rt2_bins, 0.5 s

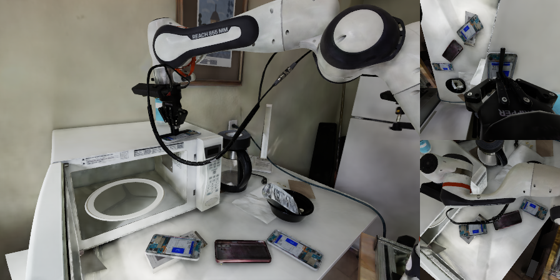R 723 61 333, -1 -14 -99, 100 -6 -1, 10. Camera 197 550 524, 57 -76 -29, -79 -61 4

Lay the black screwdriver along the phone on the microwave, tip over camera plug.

0 129 129 128 129 128 128 244
